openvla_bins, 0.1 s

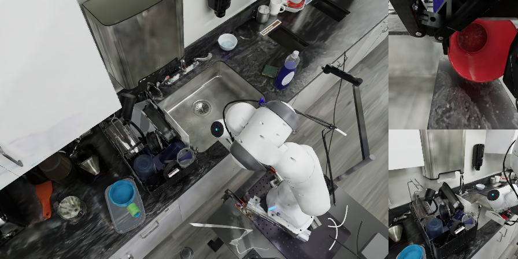R 272 -15 1485, 51 -4 86, 64 68 -36, 75. Camera 1354, 0 -46 -89

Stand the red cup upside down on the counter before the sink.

128 128 129 128 128 128 99
